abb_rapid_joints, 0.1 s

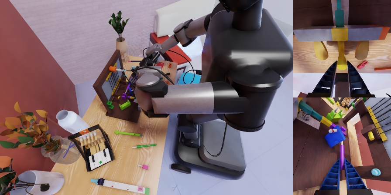R joints -44 -43 65 -48 11 -33 -84, 500 -133 55, 49 73 -48, 71 -1 70, 11. L joints -81 23 -93 -84 84 67 12, 281 -9 60, -11 0 -99, -2 -100 0, 28. Camera 220 458 796, 13 -55 -83, -97 -22 -1
T_ROB_R: MoveAbsJ [-43.5,-42.5,64.8,-48.4,11.3,-33.4,-83.8], vmax, fine, tool0;
T_ROB_R: g_MoveTo 11.4;
T_ROB_L: MoveAbsJ [-81.3,23.2,-93.0,-83.9,83.9,67.2,11.8], vmax, fine, tool0;
T_ROB_L: g_MoveTo 27.5;

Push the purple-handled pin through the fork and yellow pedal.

T_ROB_R: g_MoveTo 0.0;
T_ROB_L: MoveAbsJ [-81.4,23.3,-92.9,-83.9,84.0,67.3,11.8], vmax, fine, tool0;
T_ROB_L: g_MoveTo 0.0;
